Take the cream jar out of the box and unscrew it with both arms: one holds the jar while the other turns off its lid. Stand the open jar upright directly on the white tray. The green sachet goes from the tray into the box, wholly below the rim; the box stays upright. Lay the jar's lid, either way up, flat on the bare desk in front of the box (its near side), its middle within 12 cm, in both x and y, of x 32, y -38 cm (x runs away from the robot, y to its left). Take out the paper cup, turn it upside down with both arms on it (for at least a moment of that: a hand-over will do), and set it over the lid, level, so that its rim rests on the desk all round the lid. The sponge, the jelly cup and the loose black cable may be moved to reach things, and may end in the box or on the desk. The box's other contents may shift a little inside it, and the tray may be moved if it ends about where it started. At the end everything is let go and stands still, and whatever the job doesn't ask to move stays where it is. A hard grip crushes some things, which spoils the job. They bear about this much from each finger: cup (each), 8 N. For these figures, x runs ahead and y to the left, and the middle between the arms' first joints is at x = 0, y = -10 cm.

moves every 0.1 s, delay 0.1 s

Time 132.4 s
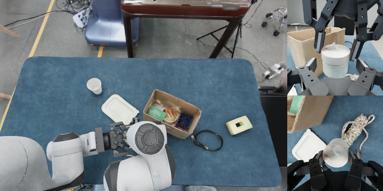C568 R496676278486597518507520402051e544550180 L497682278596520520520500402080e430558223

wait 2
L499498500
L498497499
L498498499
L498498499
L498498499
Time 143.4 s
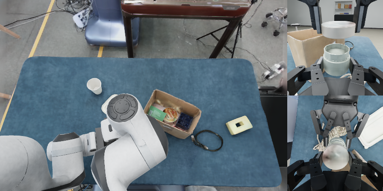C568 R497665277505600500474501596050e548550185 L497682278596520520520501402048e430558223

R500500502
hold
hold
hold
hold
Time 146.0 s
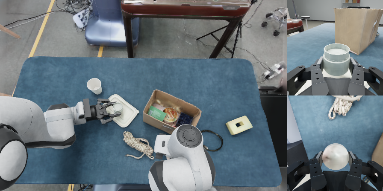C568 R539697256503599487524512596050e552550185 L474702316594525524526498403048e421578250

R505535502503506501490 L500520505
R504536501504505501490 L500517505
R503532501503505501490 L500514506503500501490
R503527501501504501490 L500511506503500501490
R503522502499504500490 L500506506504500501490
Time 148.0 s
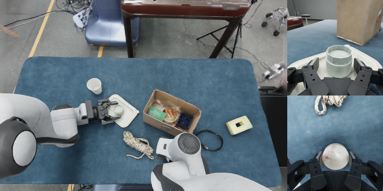C568 R540712256501600491529508595050e549552205 L474710318593525525526500403070e420584254

R501498500501500500520 L501498498
R501498500500500500520 L500498498
R501498499500500500520 L500498498
R500498499500499500514 L500498498
R500498499 L500499499
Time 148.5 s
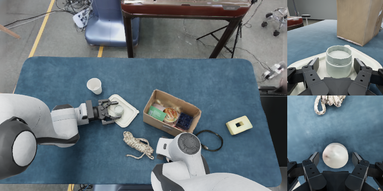C568 R540712256501600491529508595070e549552205 L474710317593525525526500403070e420584254

R500498499 L500499499
R500498499
R500498499
R501498499
R501498499
R501498499
R501498499
R501498498 L489495497
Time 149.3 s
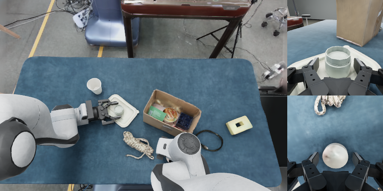C568 R540712257501600492528508596070e549552205 L474710317593526525526500403070e420583254

R501499498 L479490494
R501485498498500500500 L467482491500500500515
R501471498495500499500 L459474487500501500515
R500458500494502499515 L450466484500501499514
R499449505495504499515 L445461483499499497500
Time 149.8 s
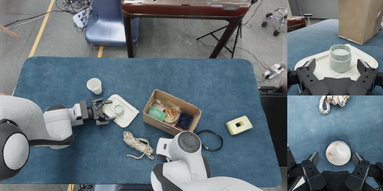C568 R541707255502599486528513595070e550551198 L464706316592527527528502404085e417580250

R498455507498507499515 L445466487499496496500
R497466507500509499500 L447474492498492496500
R497478505501511499500 L454482495498492496500
R496485504501515499500 L457488500498490495500
R495487505501518499500 L457491505498488494500
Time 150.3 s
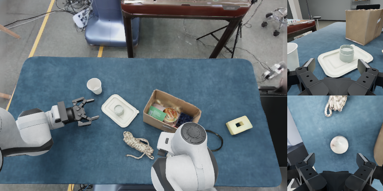C568 R540693256501599485535514593085e552550182 L444697316589526538538504408085e411574244

R496489505501517499500 L464492507498488494500
R495485507502520499500 L468493517499486494500
R494481508503523499500 L471495525500484493500
R494478509503526498500 L479497536500482493500
R493476509504528498500 L484501543500481493500
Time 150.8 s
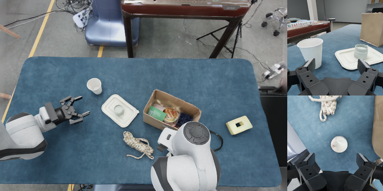C568 R539689257500599487556511582085e552550176 L432695323580522556556504417085e408574242

R495481507503521499500 L491504533500487494500
R495481507503521499500 L496509530499489495500
R495481507503522499500 L496511530499490496500
R494479507503526498500 L496512525499493497500
R493477508503527498500 L497512518499497498500
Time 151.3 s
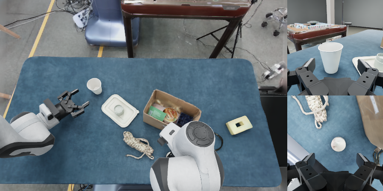C568 R538682258499600491576507564085e552552167 L430694333570518569570501429085e408574243

R493475509503528498500 L498511513
R493475509504528499500 L497511511
R494475509504528499500 L498511510
R494477508504526499500 L498511510
R495481507503521499500 L499510509
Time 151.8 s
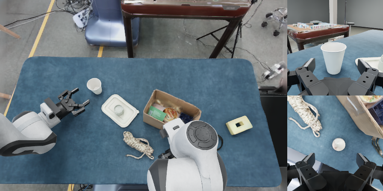C568 R536674260499600496593503537085e550554159 L429695334569518570571501430085e408575244

R495484507502518499500 L499508507
R495487506501515500500 L501504505
R495488507501515500500 L501499502
R495489507501513500500 L502495500
R495489507501513500500 L501494498
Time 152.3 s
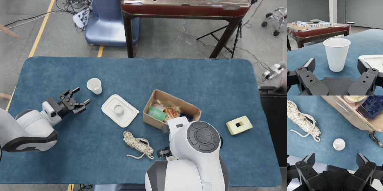C568 R535669261500600498598501521085e549556155 L429698337569518570571501429085e407578247

R495489506501513500500 L501494497
R495490505501511500500 L500495497
R496493505501508500500 L500496497
R496495505501505500500 L499496497
R496496504500504500500 L499496497
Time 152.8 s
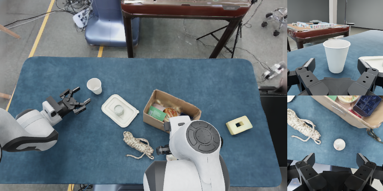C568 R535667262500600500599500511085e548556153 L429698337570518569571500429085e407578247

R496497504500503501500 L499496497
R496497504500503501500 L499496497
R497498504 L499497497
R498499503 L500498496
R499500502 L500499496
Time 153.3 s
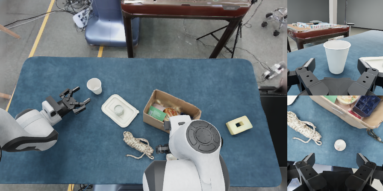C568 R534666262500600500600500509085e547556153 L429697337570517570571500429085e407578246

L500499497
hold
hold
hold
hold
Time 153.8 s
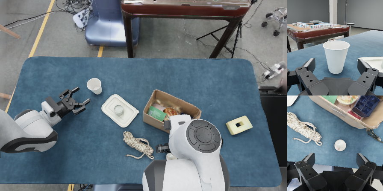C568 R534666263500600500600500508085e547556153 L429696336570518570571500429085e408577246

hold
hold
hold
hold
hold
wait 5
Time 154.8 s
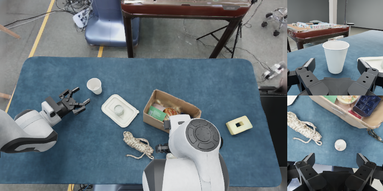C568 R534666263500600499600500508085e547556154 L429696336570518569571500429085e408577246

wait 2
L508503510
L517505519
L525507529
L529511535
L524513532
L521516530
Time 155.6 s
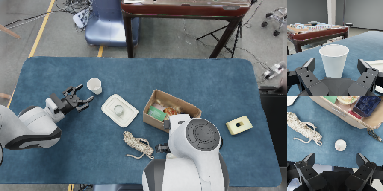C568 R534666263500600499600500508085e547556154 L436695341571517568569501428085e410578247

L516517527
L510517523
L510516522499497499500
L509515521499497499500
L510514520499497499500
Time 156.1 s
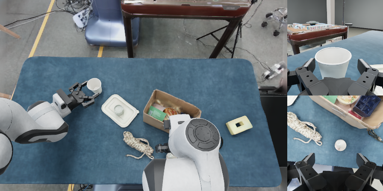C568 R534666263500600499600500508085e547556154 L441697346571517568569501427085e412580249

L509514518
L509513518
L509513518
L509513518
L508513518
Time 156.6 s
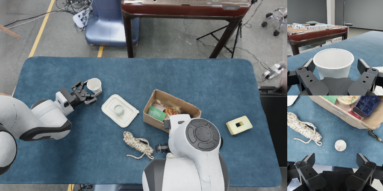C568 R534666263500600500600500508085e547556154 L443697348572517568569501427085e412581251

L507513515
L505513514
L503513512499497500500
L503512511499497500500
L503512511499497500500
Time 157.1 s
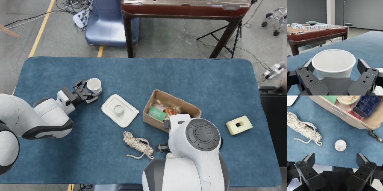C568 R534666263500600500600500508085e547556154 L444698349572517568569501427085e413582252

L503511511
L503510510
L503508507
L501505504
hold
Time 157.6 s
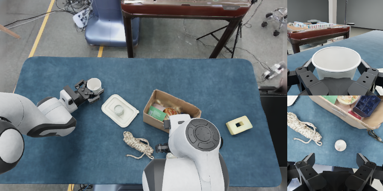C568 R534666263500600500600500508085e547556154 L445701352570517569570500429085e413584253

L498498499
L498497499
L498497498
L498497498
L498497498
L498497498
L498497498
L499497498
L500497498
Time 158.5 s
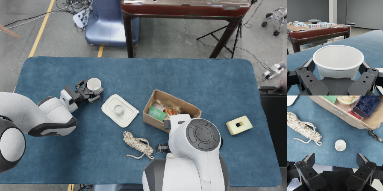C568 R534666263500600500600501508085e547556154 L445701353570517570571500429085e413585254

L501497498
L501497498
L501497498
L501498497
L501499497
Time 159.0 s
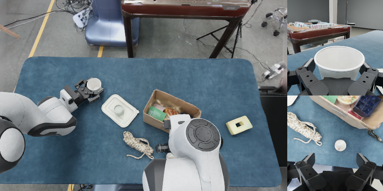C568 R534666263500600500600501508085e547556154 L444700353570517570571500429085e413585254

L501500496
L501500497
L501500498
hold
hold
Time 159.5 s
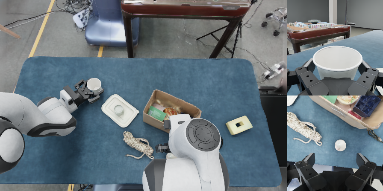C568 R534666263500600500600501508085e547556154 L445700352570518570571500429085e413584253

hold
hold
R498500501497506501500 L500500500500500500478
R497500501495511502500 L500500500500500500478
R495500503491518503500 L500500500500500500479
R493500504488523505500 L500500500500500500494
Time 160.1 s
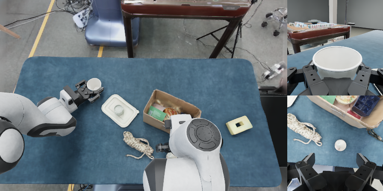C568 R535666262499600499600501502085e547556155 L445700352570517570571500429063e413584253

R491500506486525506500
R489500508484526507500
R488501509484527507500 L501493500
R488501509483527507500 L501485499
R488501509483527507500 L502478498499501499500
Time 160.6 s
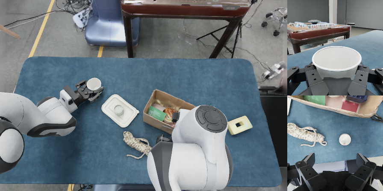C568 R533666264489599487596507471085e546553163 L445699352570517570571501429063e414583252

R488500508483527507500 L503473497
R487499508483526507500 L507466495494502496500
R487497508483526507500 L511462492489504494500
R487496508484524506500 L515458489484505492500
R488494508484522505500 L517454486482506491500
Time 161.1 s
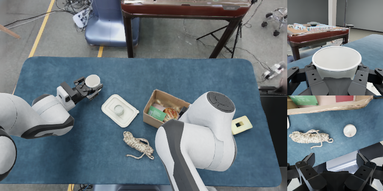C568 R531666265476594477581507442085e547551173 L447688351572518567569494428063e415576247

R488494507486519504500 L516458486483506492500
R488493507485519505500 L519461482481506491500
R487492507484520505500 L522464479480507490500
R489492506486517504500 L519474482482506492500
R489491508485517504500 L523478478481506491500
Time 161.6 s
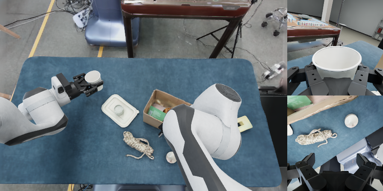C568 R529665266466590471566501425085e548550179 L453673346579522557561473426063e418567237

R487489508484519505500 L526480473479506491500
R488491507486515504500 L522487478483505492500
R488490508485516504500 L525487474482506492500
R488489508484518505500 L528487470480506490500
R489490507486515504500 L523490475483506492500
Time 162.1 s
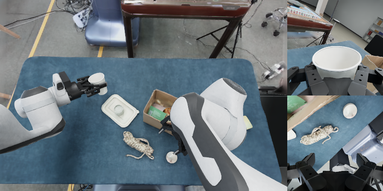C568 R527662268456584467550492414085e549550184 L461667338584526547554453430063e421562230

R489489507485516505500 L526487472482506490500
R488488508484517505500 L528485469481507489500
R489490507486514504500 L523487474484506491500
R489489508484515504500 L525485472482507490500
R488488508483517505500 L528484469480507490500
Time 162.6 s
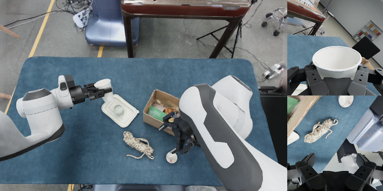C568 R526659269447578466534482408085e550550188 L469664328590525537544435438063e423559226

R488490507485514505500 L523486474483506491500
R489489508484514505500 L526485472482506491500
R488489508482516505500 L528484469481507490500
R489490508484513505500 L523486474483506491500
R489489508483514505500 L525485471482507491500
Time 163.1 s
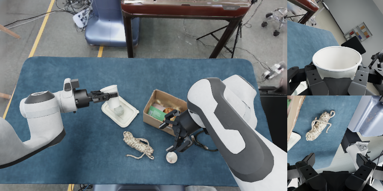C568 R523657271438571465519470406085e551550191 L477660320594521527533421448063e424557223

R488489509481515506500 L527484469480508490500
R489490508484512505500 L522486474483507492500
R489490509482512506500 L524485472482507491500
R489489509481513506500 L527484470480507491500
R489490508483511506500 L522486474483506492500
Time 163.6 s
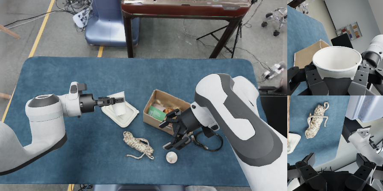C568 R521655272428561466504454411085e553550195 L486655309598515516520409465063e426556220

R490490509482512506500 L524485471482507492500
R489489510481514506500 L526483469480508491500
R490489508483511506500 L521485475483507492500
R489489509482512506500 L523485474483507492500
R489488509480513507500 L524485473482507491500
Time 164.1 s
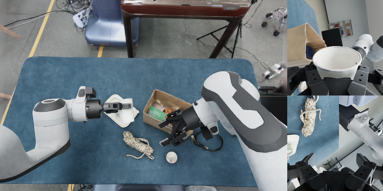C568 R519653274420551468493440420085e555551198 L495651300599508507509402482063e427555217

R490490508483510506500 L518487479485505493500
R490490508482511507500 L517487482487504494500
R489490509480512508500 L515487485488503494500
R487489510477514509500 L511487490490502495500
R487490510475514510500 L508489495492501496500
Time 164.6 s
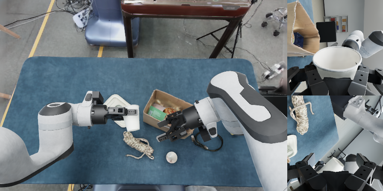C568 R517650277412540473485425435085e556551202 L500649292600502500502400495063e428555217

R488492509474514511500 L505491499494500497500
R488493508473513512500 L503491501496500497500
R488494508473513512500 L503491502496500497500
R488494508473513512500 L503491502496500498500
R488493508474512512500 L502493502497500498500
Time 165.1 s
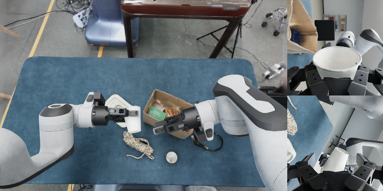C568 R513649280405523481485409462085e558553207 L501648291600500500500400498063e429555216

R488492508475511513500 L502495502
R490493506481508511500 L501497502
R491493506481508510500
R491493507480508510500
R491492506481508510500 L499500502
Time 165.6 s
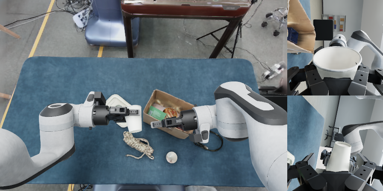C568 R511649283401510491492401485085e560554210 L502646291600499500499400500063e429554216

R492492505483507510500 L499500502
R494493503488505508500
R496493502492502506500
R497493502494501505500
R497493502495500505500
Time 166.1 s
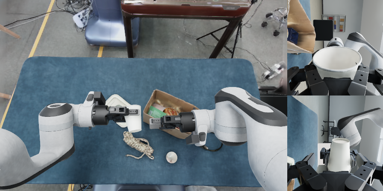C568 R510649284400504496496400497085e560554211 L501646292600499500499400500063e429554216

R497493502496500505500
R497493502496500505500
R498495502497500504500
R498498502498499502500
R499499501
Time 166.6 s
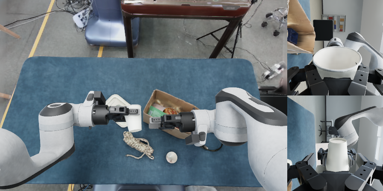C568 R509647284400500497500400500085e560554211 L501646292600499500499400499063e429554216

R499500502
R499499502
R499499502
hold
hold
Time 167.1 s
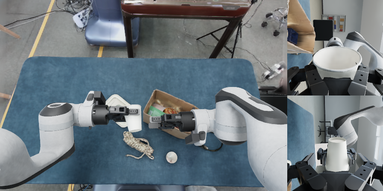C568 R509647284400500496500400500085e560555212 L501646292600499500499400499063e429554216

hold
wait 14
R499500497
R497499494
R486498494
R476498494
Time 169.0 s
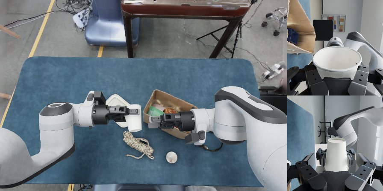C568 R508647284400500495500400500085e560555212 L501646292600499500499400500063e429555216

R467498494
R463497496
R469496497
R473496498501503500500
R478495499501504500500
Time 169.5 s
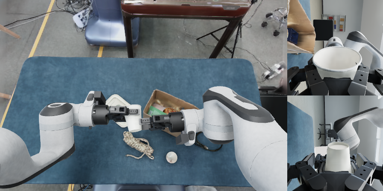C568 R498648283400500493500400501085e558555213 L501646292600499500499400500063e429555216

R484494500501504499500
R484494499501504499500
R485494499501504499500
R485493498501504499500
R487493498501503499500
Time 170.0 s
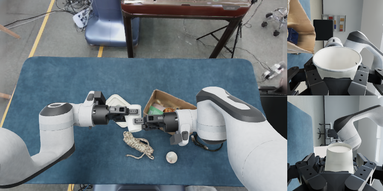C568 R493648283400499493501400501085e557555213 L501646292600499500499400500063e429555216

R487493498501503499500
R487493498501503499500
R486493498501504499500
R488493498501504499500
R491493498501504499500
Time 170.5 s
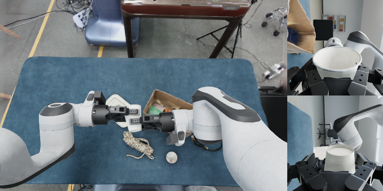C568 R490648283400499493501400501085e556554213 L501646292600499500499400500063e429555216

R494493498501503499500
R495493499501504499500
R496493498501503499500
R498494497
R500496498
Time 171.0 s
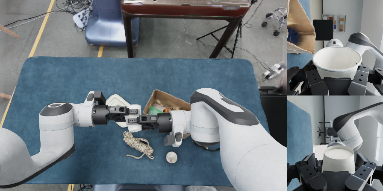C568 R488647282400500496500400500085e555554211 L501646292600499500499400500063e429555216

R502498500
R502500502
R502502503
R500502502
R499502501
